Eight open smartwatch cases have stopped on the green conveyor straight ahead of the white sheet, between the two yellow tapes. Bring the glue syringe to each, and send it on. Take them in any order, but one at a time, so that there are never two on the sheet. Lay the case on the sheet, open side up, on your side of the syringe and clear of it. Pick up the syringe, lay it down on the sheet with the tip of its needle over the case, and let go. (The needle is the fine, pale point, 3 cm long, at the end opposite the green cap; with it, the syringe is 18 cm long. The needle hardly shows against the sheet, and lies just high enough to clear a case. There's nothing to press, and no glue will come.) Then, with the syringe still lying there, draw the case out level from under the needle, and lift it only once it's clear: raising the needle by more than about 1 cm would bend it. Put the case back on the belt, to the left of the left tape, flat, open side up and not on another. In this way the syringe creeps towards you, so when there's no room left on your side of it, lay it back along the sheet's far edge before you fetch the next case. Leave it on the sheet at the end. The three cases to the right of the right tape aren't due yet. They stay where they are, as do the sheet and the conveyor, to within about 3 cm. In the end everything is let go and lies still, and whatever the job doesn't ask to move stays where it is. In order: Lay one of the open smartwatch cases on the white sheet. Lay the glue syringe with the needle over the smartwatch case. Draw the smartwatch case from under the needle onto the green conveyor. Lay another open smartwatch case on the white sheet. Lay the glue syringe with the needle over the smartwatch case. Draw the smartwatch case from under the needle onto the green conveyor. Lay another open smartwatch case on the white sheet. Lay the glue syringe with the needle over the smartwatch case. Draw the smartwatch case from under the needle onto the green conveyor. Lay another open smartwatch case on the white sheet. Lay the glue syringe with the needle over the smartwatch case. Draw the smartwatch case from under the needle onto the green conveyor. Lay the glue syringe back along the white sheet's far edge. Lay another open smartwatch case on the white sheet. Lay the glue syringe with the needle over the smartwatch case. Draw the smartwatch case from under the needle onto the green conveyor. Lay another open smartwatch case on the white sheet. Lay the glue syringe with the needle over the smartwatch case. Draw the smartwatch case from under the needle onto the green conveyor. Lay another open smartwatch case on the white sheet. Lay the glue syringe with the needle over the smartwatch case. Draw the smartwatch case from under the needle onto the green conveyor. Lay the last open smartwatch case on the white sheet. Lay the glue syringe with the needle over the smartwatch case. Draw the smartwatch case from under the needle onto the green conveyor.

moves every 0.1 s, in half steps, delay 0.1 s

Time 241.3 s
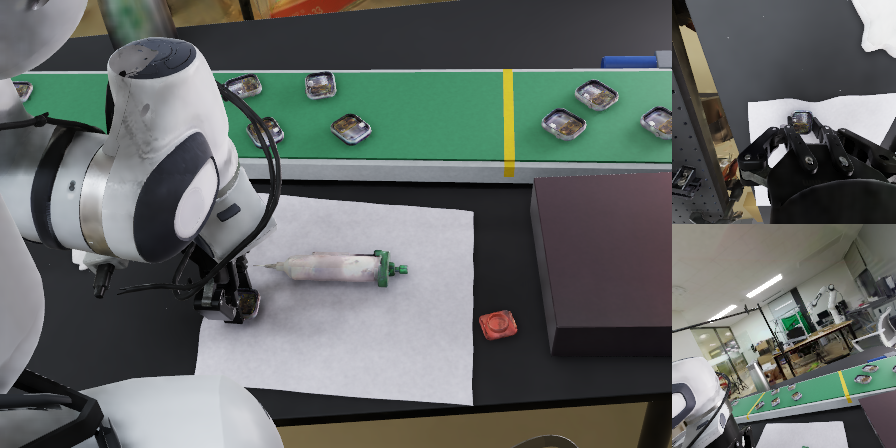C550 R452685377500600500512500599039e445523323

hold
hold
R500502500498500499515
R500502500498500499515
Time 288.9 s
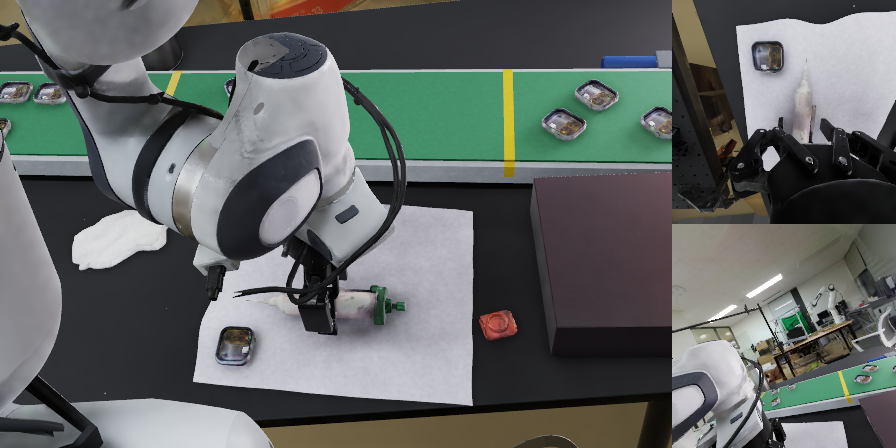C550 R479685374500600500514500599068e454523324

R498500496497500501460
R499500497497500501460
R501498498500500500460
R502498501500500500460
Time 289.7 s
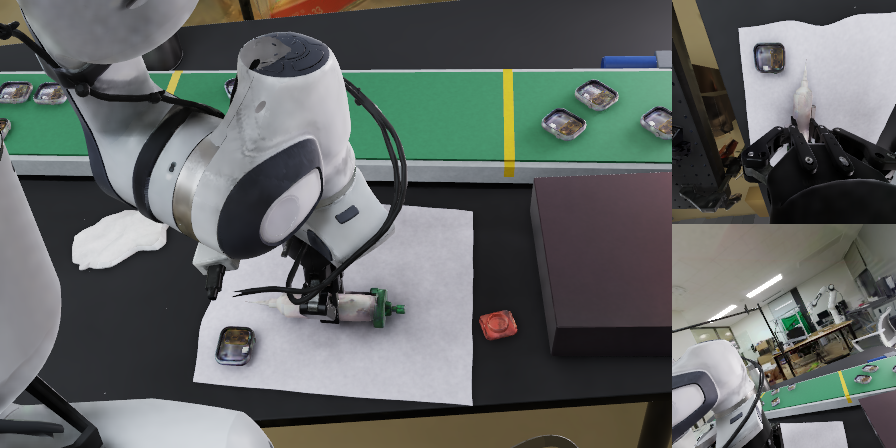C550 R479685374500600499514501599027e454523323

R500500500500500500474
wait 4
R501480498
R501462496
R498452477
R492448458500500500490
R487462458
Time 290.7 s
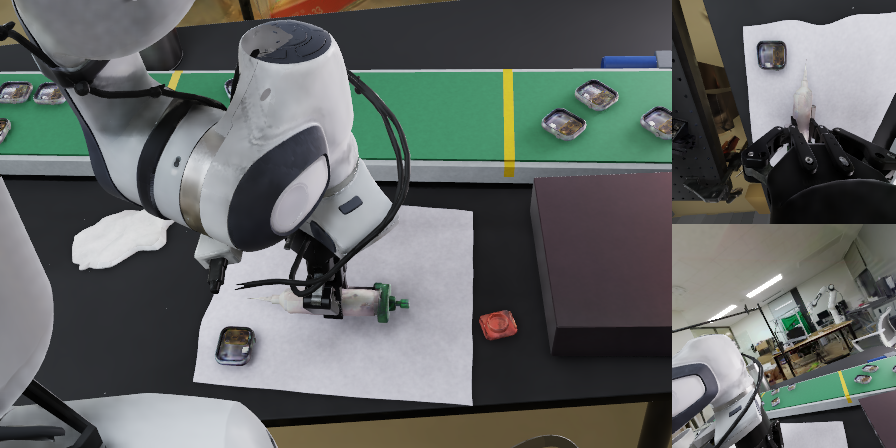C550 R480681373500600498513502599027e454521319

R486482452
R487498455502500501490
R491510460
R497512472
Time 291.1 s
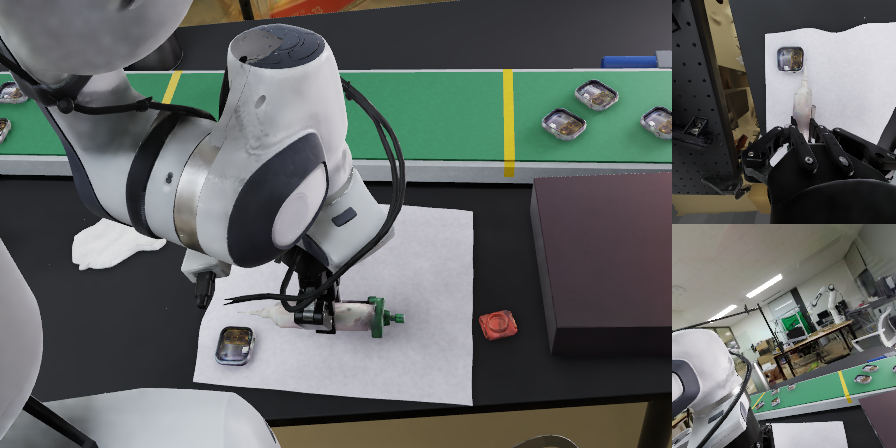C550 R478679365499600497513503599027e455518312

R503514488507498497490
R506518499507498497490
R508520506507498497490
R513524506505498496490
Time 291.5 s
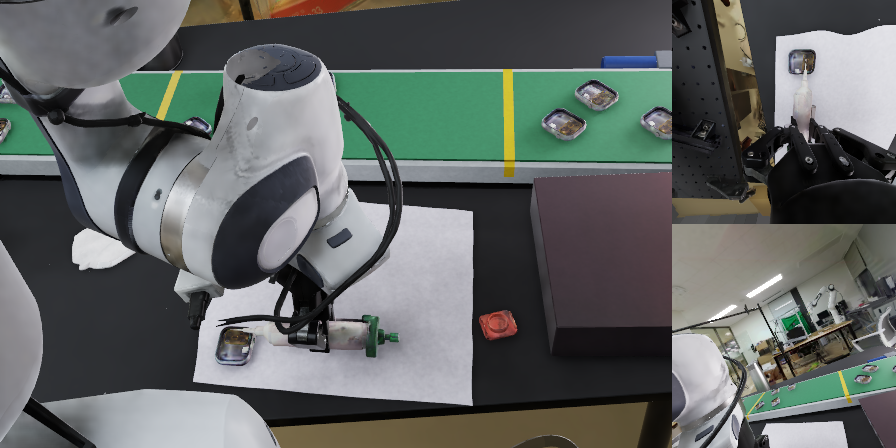C550 R476680362498600497513503599027e454518312

R516528506503498495490
R516532506503500495490
R516528508503500495490
R517522511503500495490
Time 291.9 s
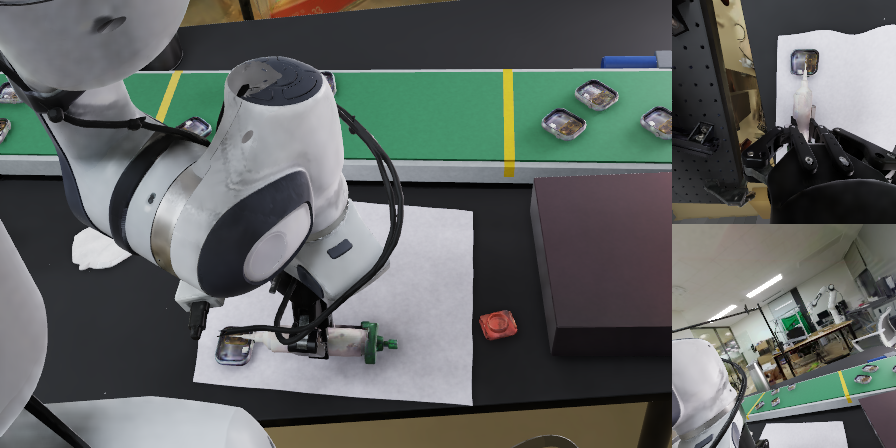C550 R476682361498600498513503599027e454519314

R517518514503498495490
R516514516503498495490
R514512514503498495490
R514510514503500495490
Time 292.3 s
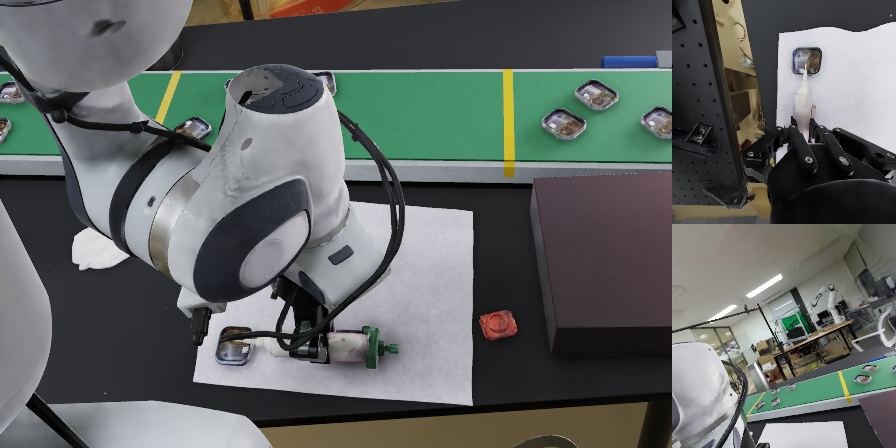C550 R476683361498600498513502599027e455519316

R511510512
R509510508
R505506503
R503502502
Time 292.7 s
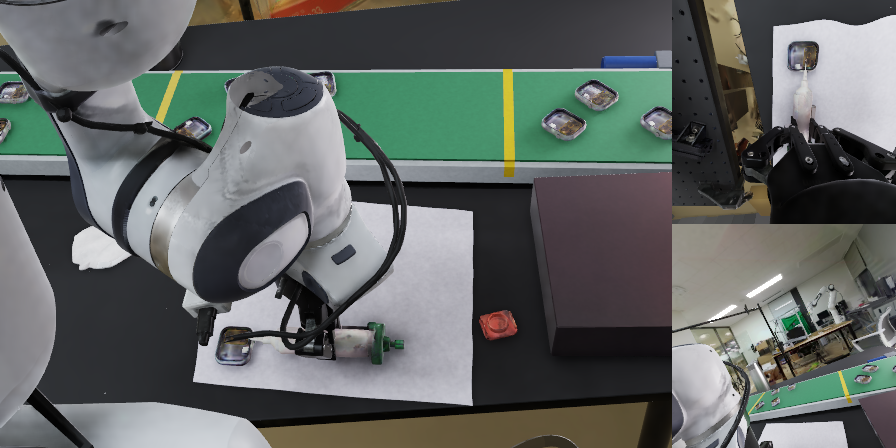C550 R478685362500600499513501599027e455520318

hold
hold
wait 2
R499498497500500500534
R499498497500500500534
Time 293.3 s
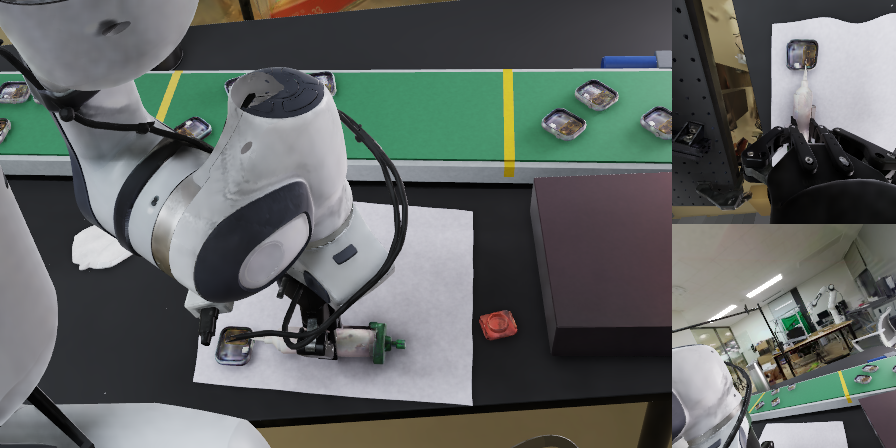C550 R478685362500600499513501599027e455521319

R499498497500500500534
R499498497500500500526
R499498497500500500517
R499498497500500500509
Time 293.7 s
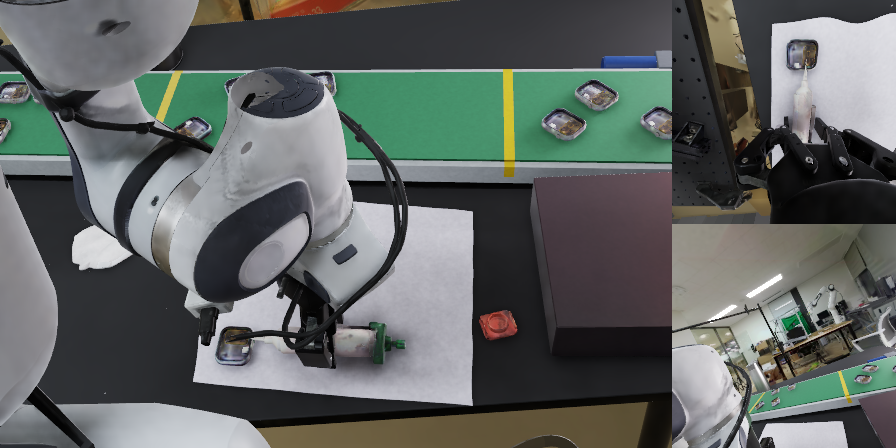C550 R478685362500600499513501599059e455521319

hold
hold
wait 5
R476496501500500500512
R452492504500500500512
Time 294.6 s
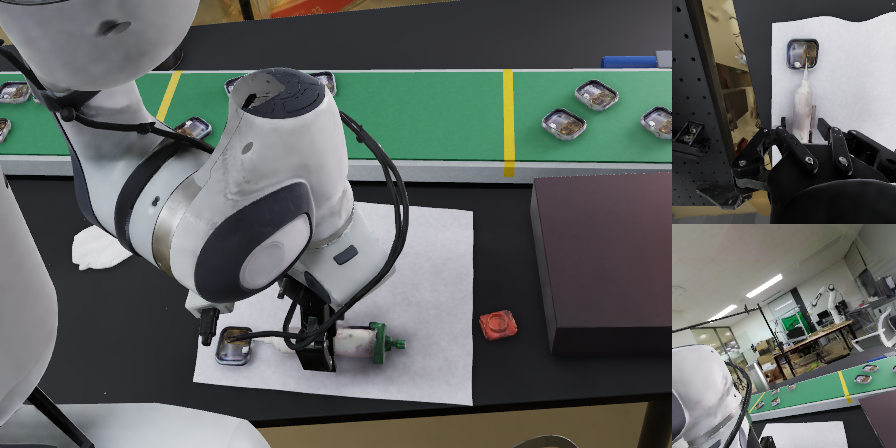C550 R478685362500600499513501599061e455521319

R425492505500500500526
R409492506500500500517
R427492504500502500516
R436496503502502501508
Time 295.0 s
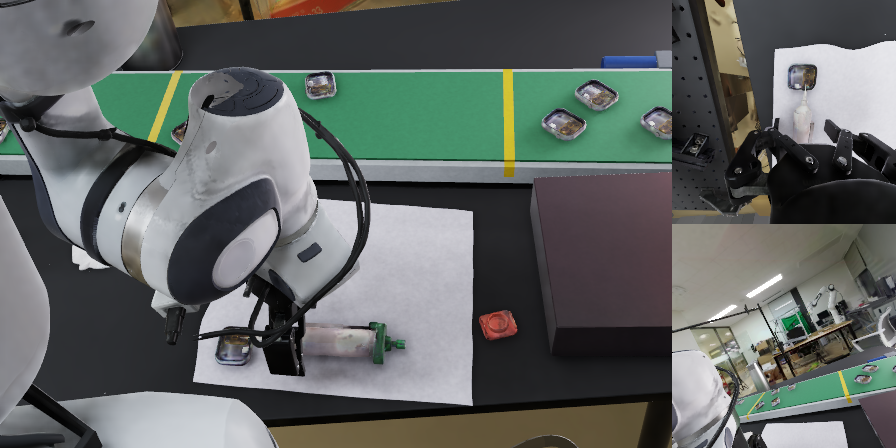C550 R469685363500600499511501599084e451520318

R446498502
R448500502
R455502503501506498500
R457504503501506498500
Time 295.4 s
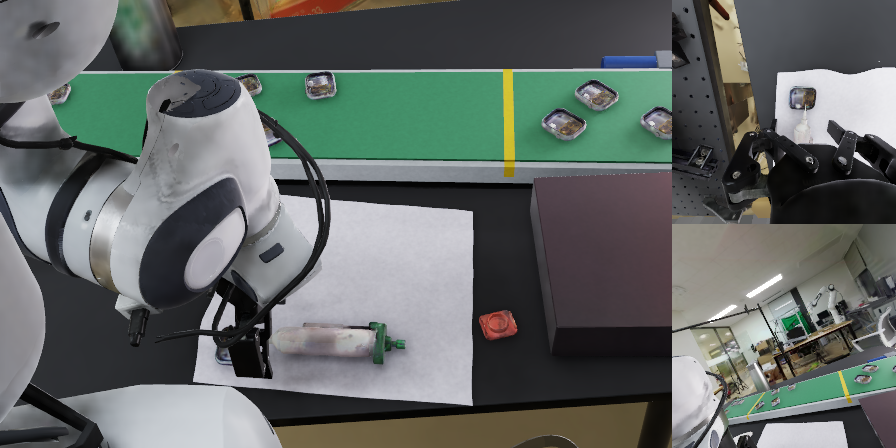C550 R461685363500600499510502600088e448520318

R462504503501506498500
R469506503
R473506501
R474508502
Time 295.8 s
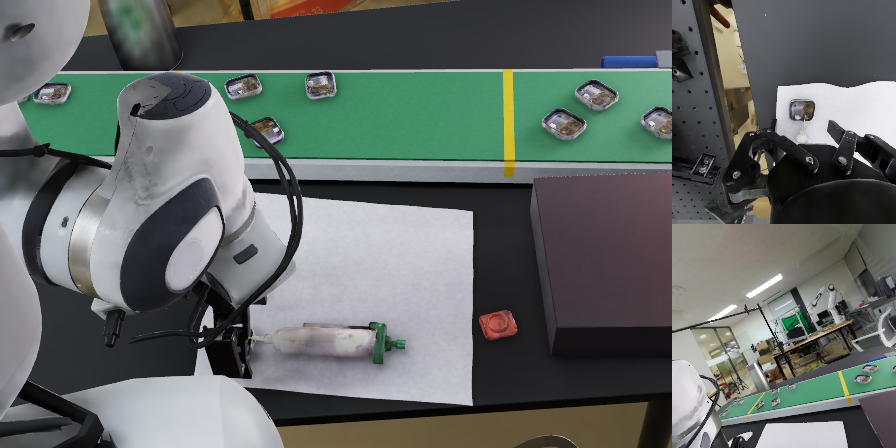C550 R457685364500600499510501599088e446520317

R473510501
R473510501
R477510502
R484510502
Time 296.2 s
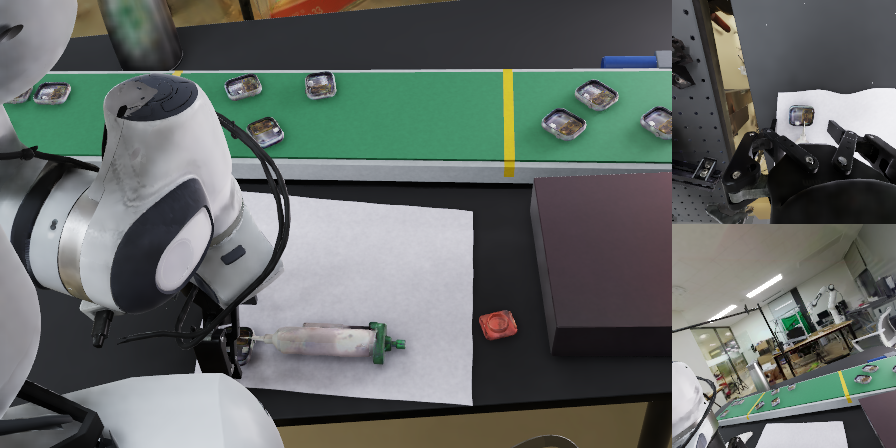C550 R454685364500600499510501599088e445520317

R490510501
R492510502
R493510500
R493510500
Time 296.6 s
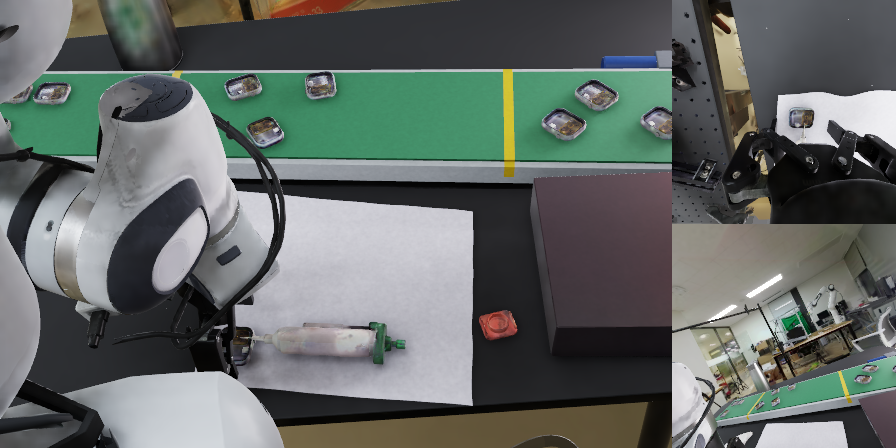C550 R453685364500600499510501599088e445520317

R493510500
R494508501
R498504503
R498502506
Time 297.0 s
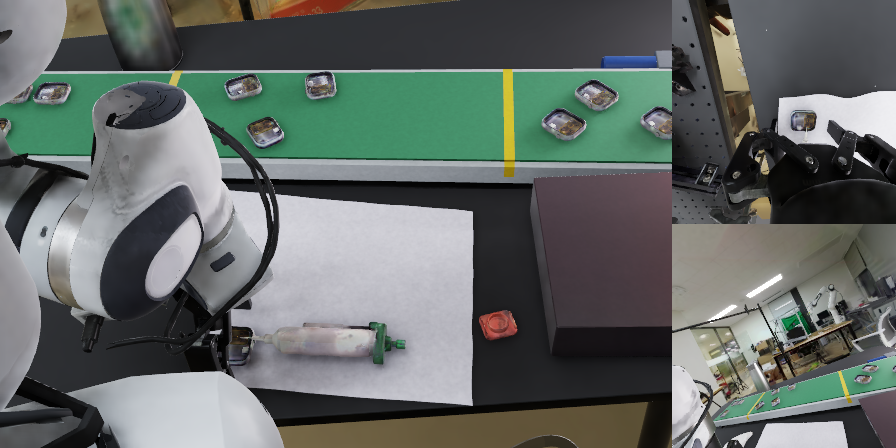C550 R452686363501600499512501599088e444521319

R500500507
R500498507
hold
hold
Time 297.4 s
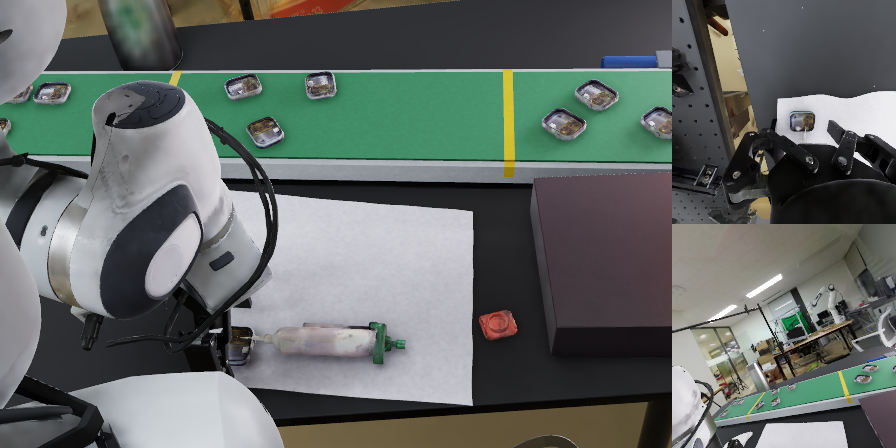C550 R452686364501600499513501599088e444521319

hold
hold
hold
R501500498499500502460
R501500498499500502460
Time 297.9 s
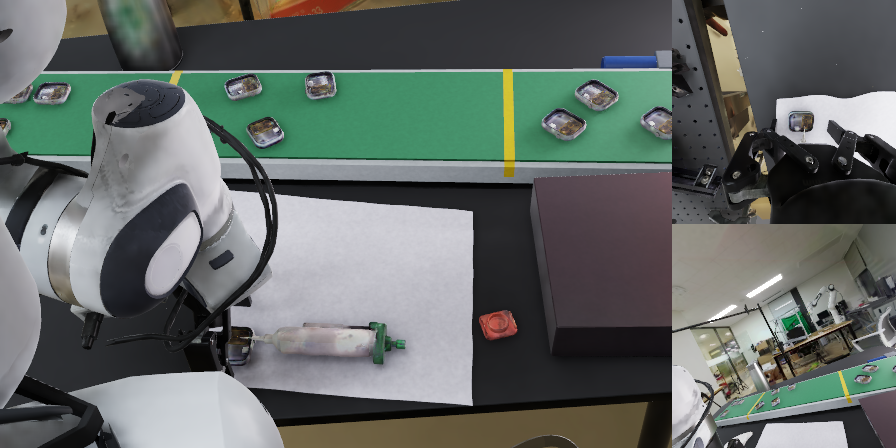C550 R452686364501600499513500599087e444521319

R501500498499500502460
R501500498499500502460
R499500497499500502460
R499500497499498502460
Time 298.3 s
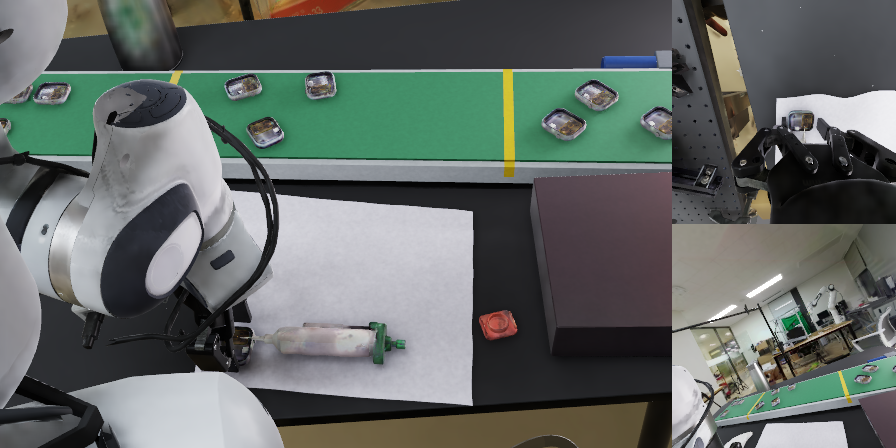C550 R452686364501600499513500599054e444521319

R498500499499498502460
R498500499499498502460
R498500499499498502460
R498500499499498502460
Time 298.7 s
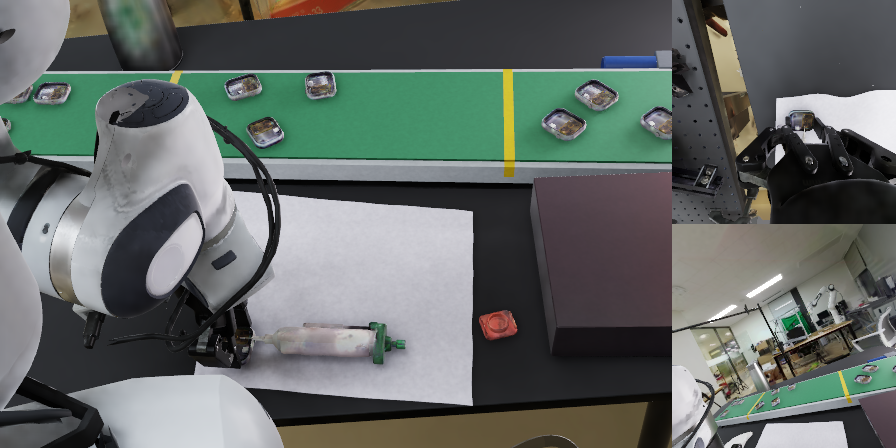C550 R452686364500600499513501599046e445521319

hold
hold
hold
hold
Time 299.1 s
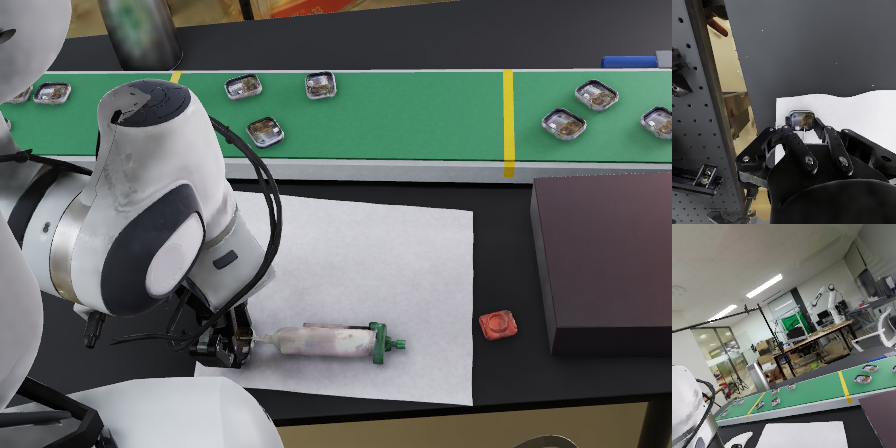C550 R452686364500600499513501599046e444521319

R484496499
R470494502
R446492505
R425490508
R414486510
R416484511
R425464515
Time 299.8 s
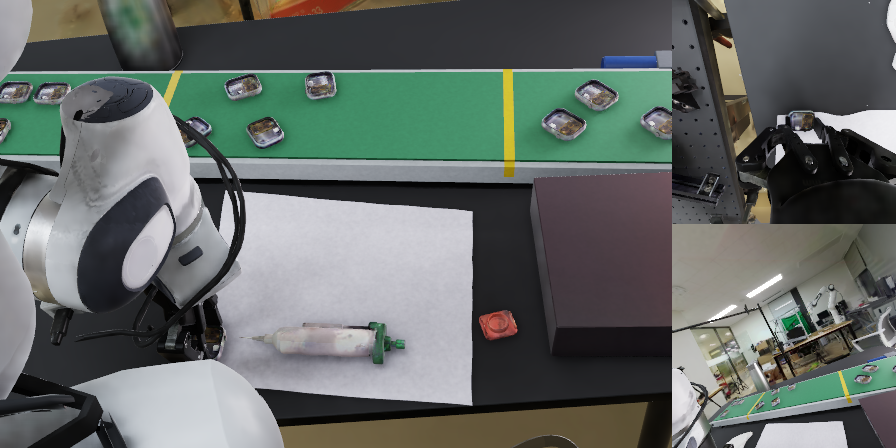C550 R443686365499600498511502599046e441521318

R435448519
R438434531
R438428538
R439436551
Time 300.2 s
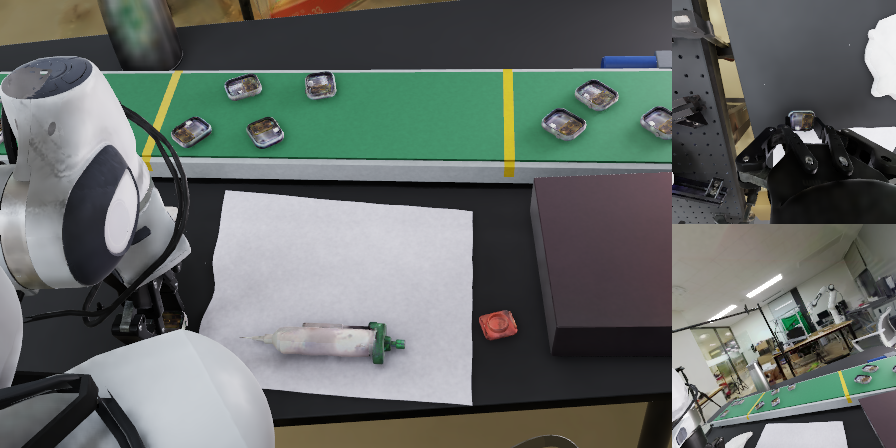C550 R433681369500600498511502599046e438519313

R442448562
R443462570
R447474575
R448482578
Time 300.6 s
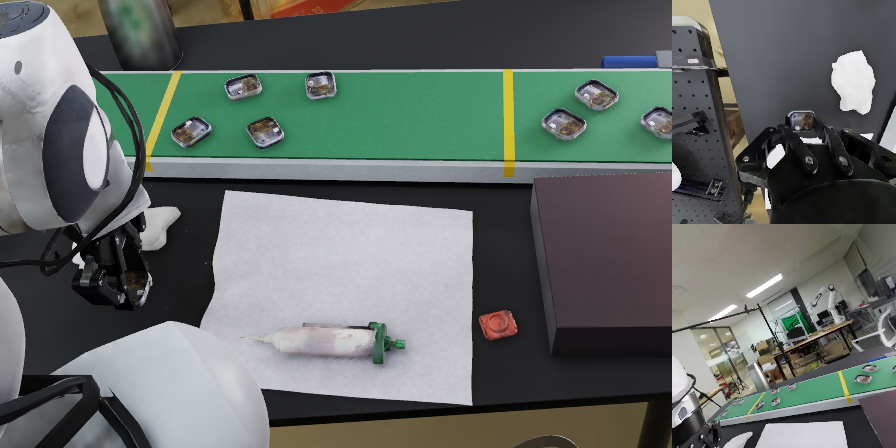C550 R424673378498600499511501599046e440518310

R448490581501502496490
R445494581500502493490
R443496582500504493490
R442496584499504494490
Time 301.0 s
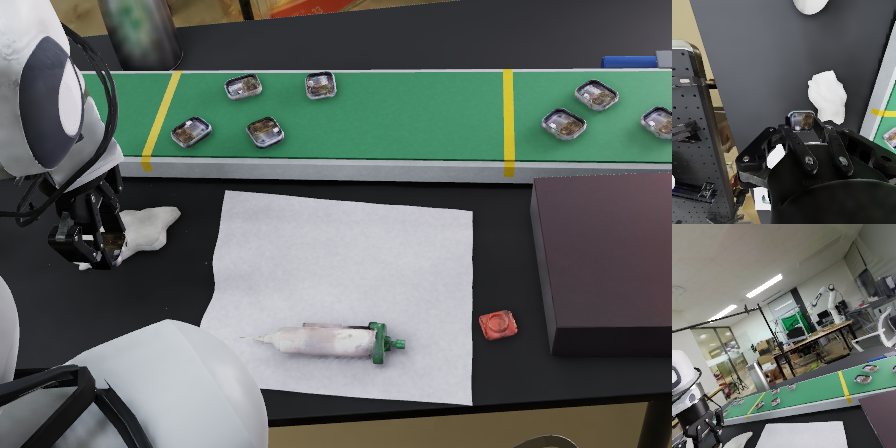C550 R417670389497600499511501599046e437519313

R443496585499502494490
R445496586501502496490
R445496586501504496490
R442496586501504496490
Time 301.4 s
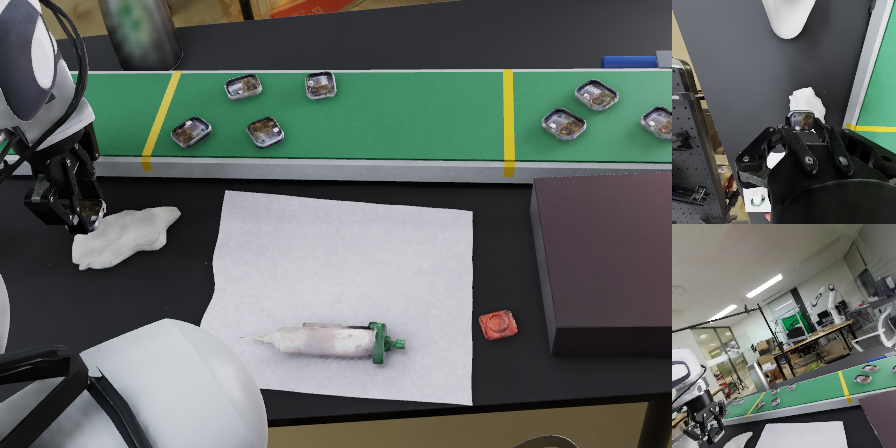C550 R409668400498600499510501599046e432523318

R442498586501506496490
R441500588501506496490
R441502588501506496490
R441504588501504496490
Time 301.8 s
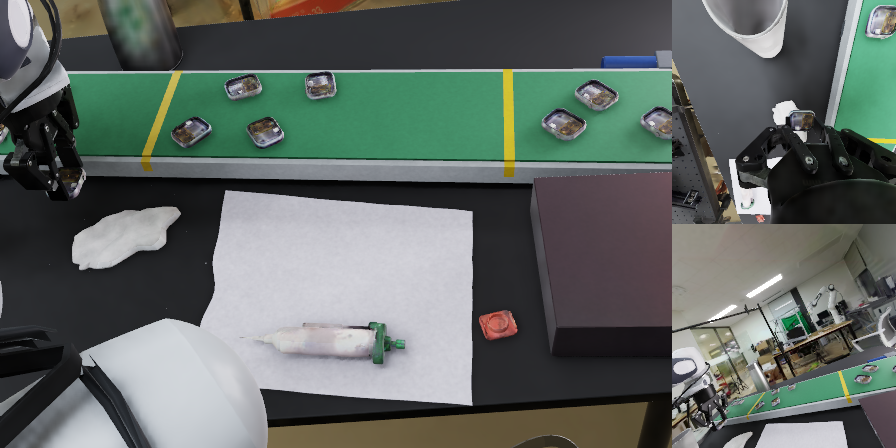C550 R401666412498600499510501599046e428527324

R440506590499504497490
R440506590499506497490
R439508591499506497490e453564553
R440510593499506497490
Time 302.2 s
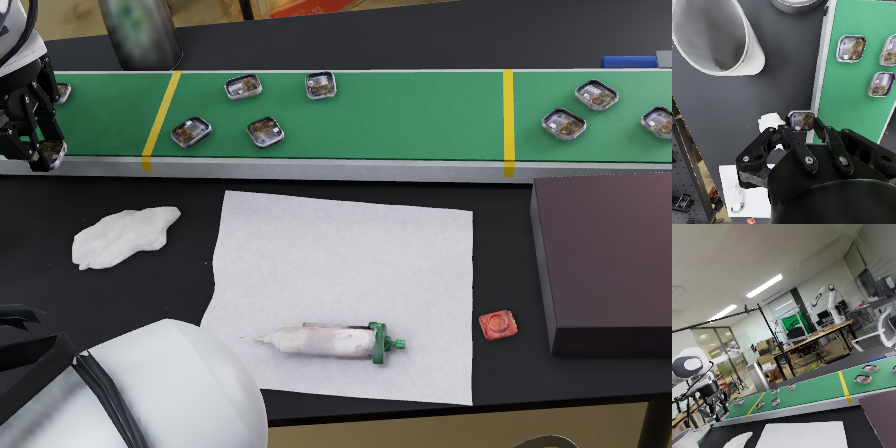C550 R393665423498600499510501600046e423533330

R442512591501506496490
R458512570501506496490
R462516564501506496490
R467520560501506496490
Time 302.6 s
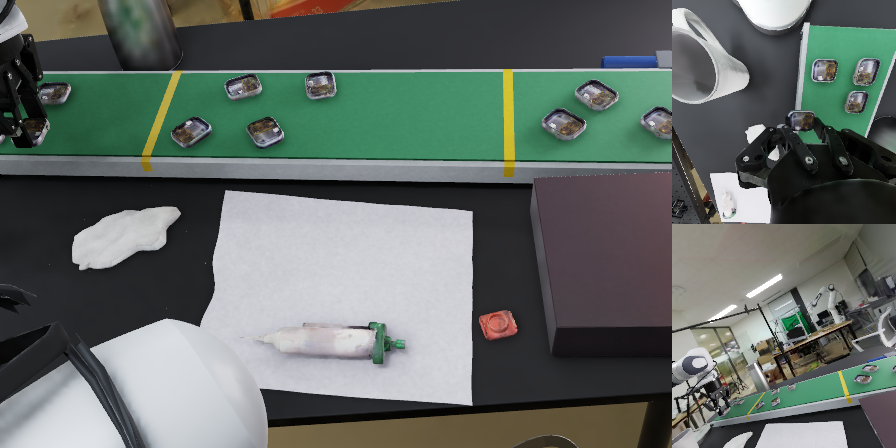C550 R386665434498600498510502599046e419540336

R469518557501506496490
R474516545502506497490
R479524534502506497490
R484528523502506497490
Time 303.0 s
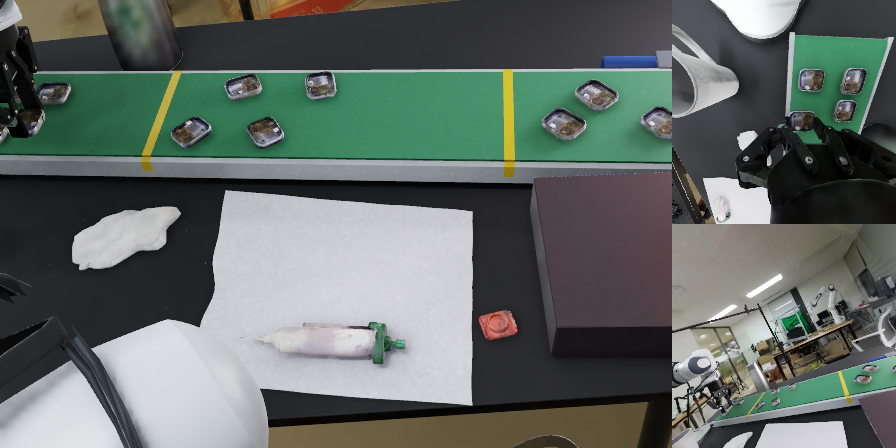C550 R382667440498600498510502599046e416546340

R488528518501506496490
R488526514501506496490
R488524514502506497490
R491518511501506498490
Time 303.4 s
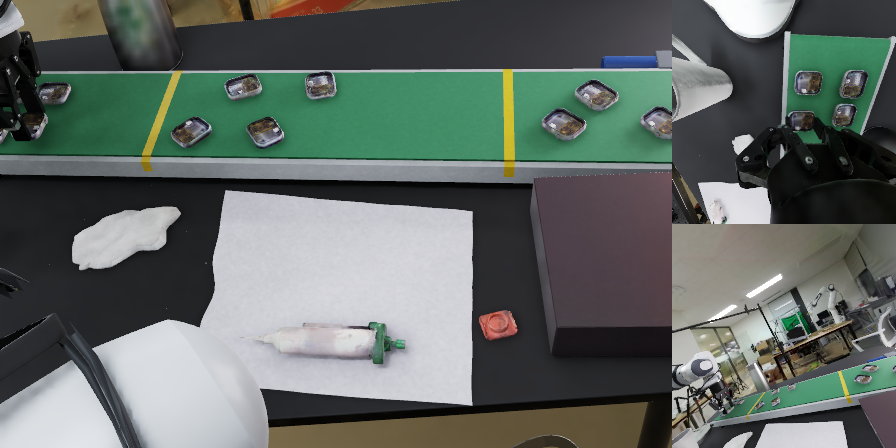C550 R381671442499600498510502599046e415549342

R492518509
R492518509
R493516507
R491512506
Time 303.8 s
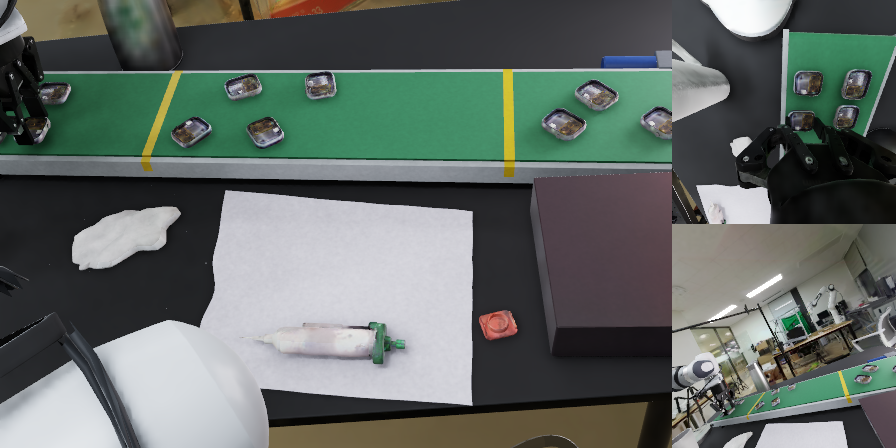C550 R381673442499600498511502599046e415551343

R490508508
R490506508
R490504508
R493504507
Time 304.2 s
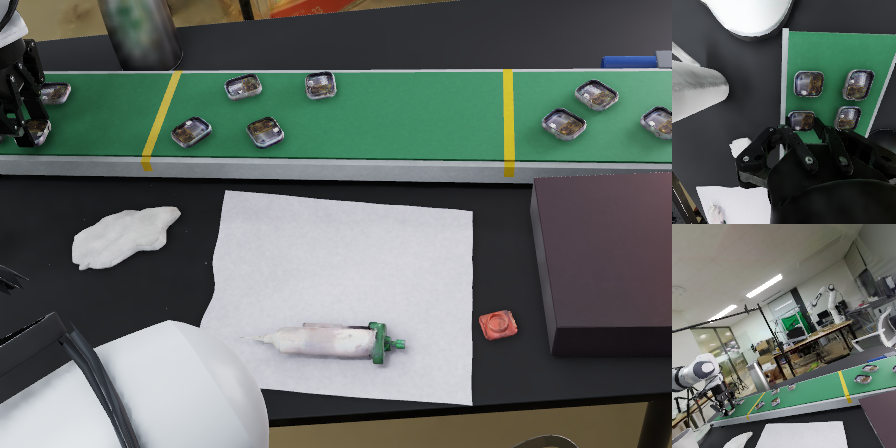C550 R381674442499600498511503599046e415552343

R496504507
R498502503
R501502503
hold
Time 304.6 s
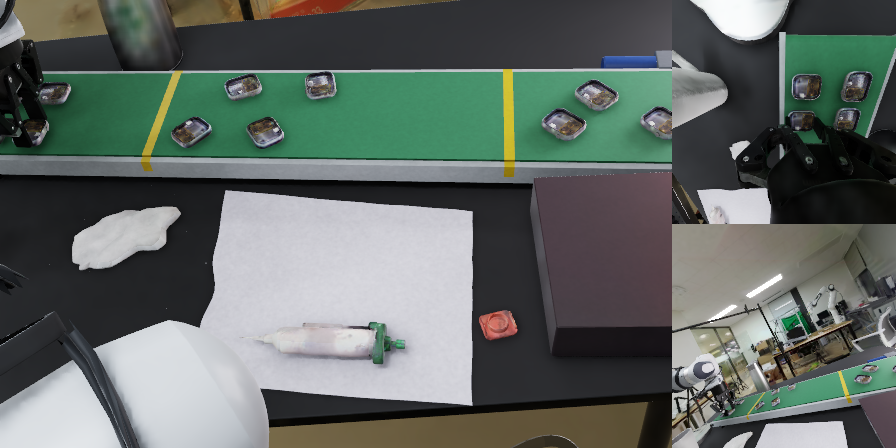C550 R380674443499600498513502599046e414552343

hold
hold
hold
hold
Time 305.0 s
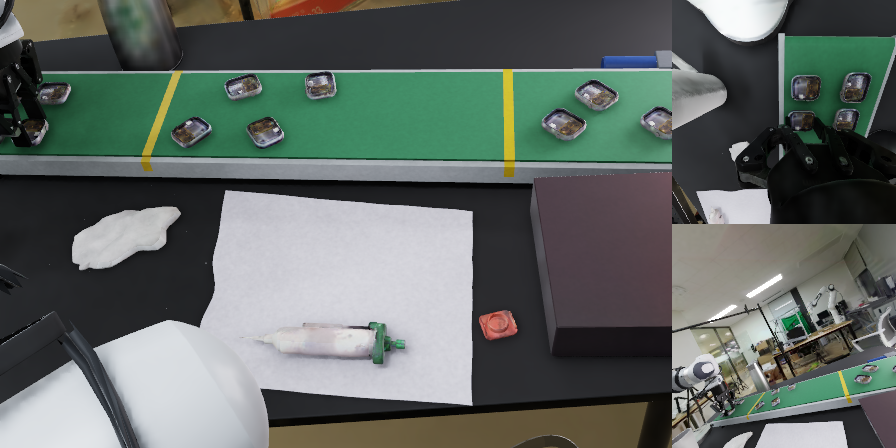C550 R380674443499600498513502599046e414553343

R506500499
R506500499501500498515
R504500498501500498515
R504500498501500498515
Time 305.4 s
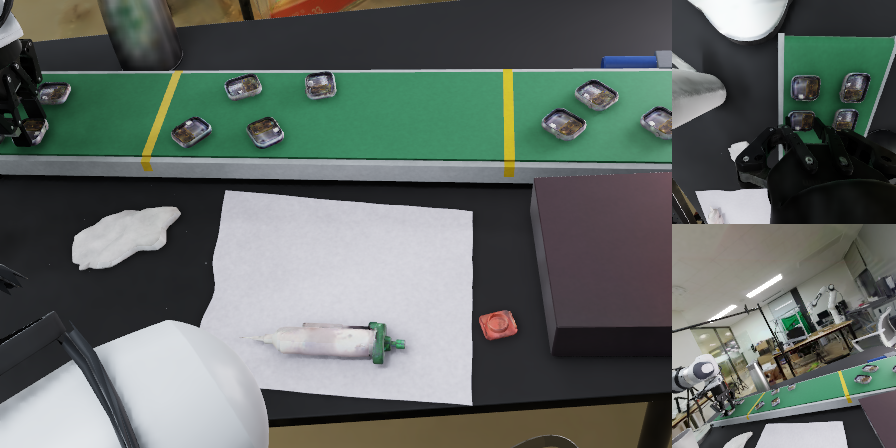C550 R380674443499600499513501599048e414553343

R502500497500500500510
R502500497
R504500498
hold
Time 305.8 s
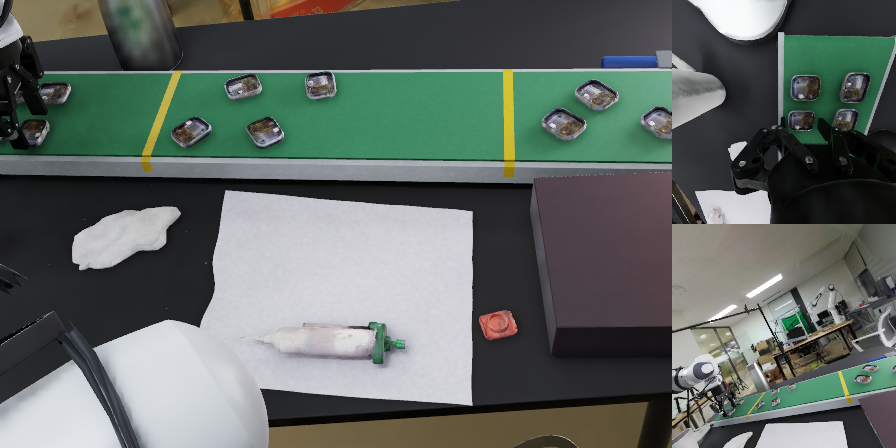C550 R380674443500600499513501599061e414553343

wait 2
R498498496
R498498496
R499498497
R499480497
R499464497
R513448487
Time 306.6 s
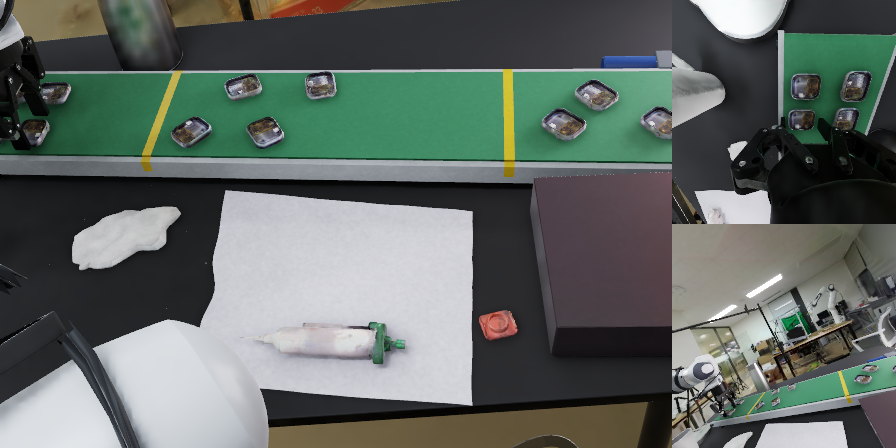C550 R380674443500600500513500599061e414552343

R529438471
R551452450
R566468434
R576482423
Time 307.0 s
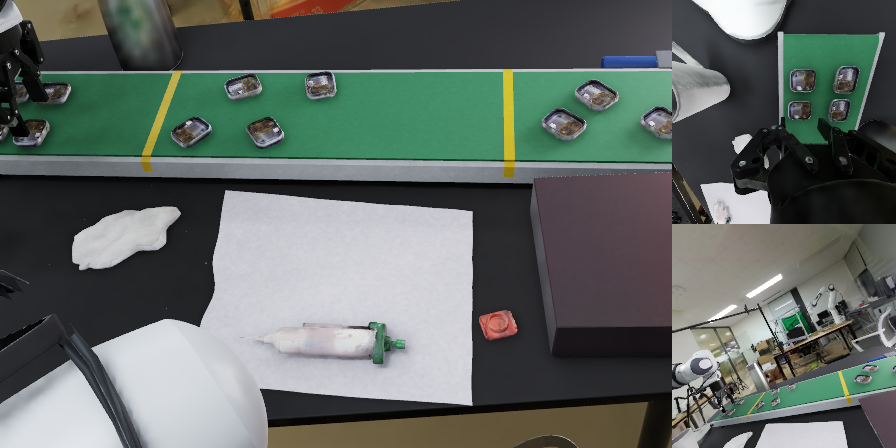C550 R384668442499600500514500599061e416547340

R578492423
R578494423498494499500
R577494421498494499500
R576492423500494500500
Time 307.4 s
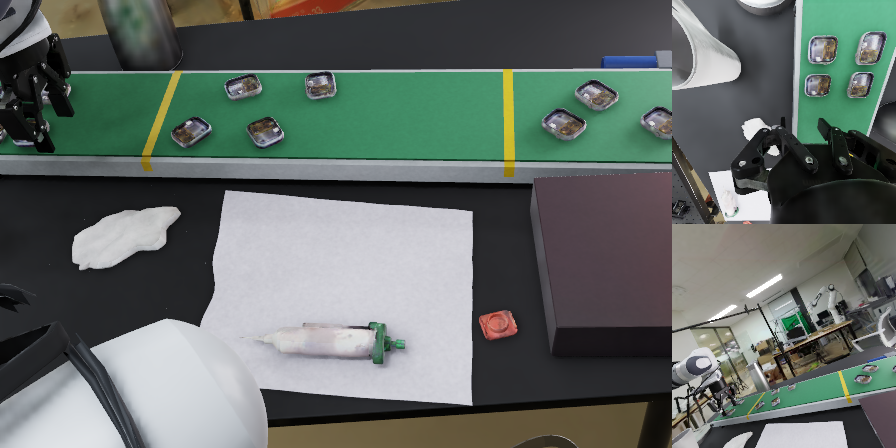C550 R395668432500600499515501599061e420539335

R576490426500494500500
R575490427502494501500
R577488429502494501500
R576488430
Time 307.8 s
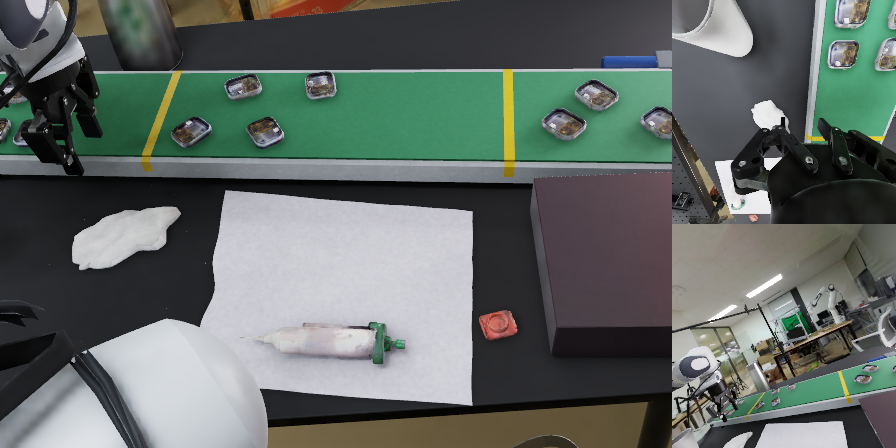C550 R406668423500600499515501599061e424532330

R577488431
R576488433
R577488436
R577486436
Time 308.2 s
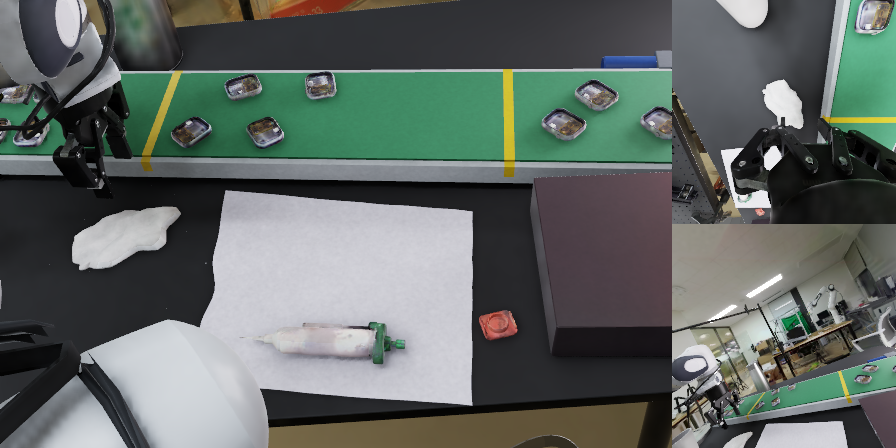C550 R417669413501600499515501599061e429527325

R576486437
R576486437502494501505
R574486439502494501505
R574486439
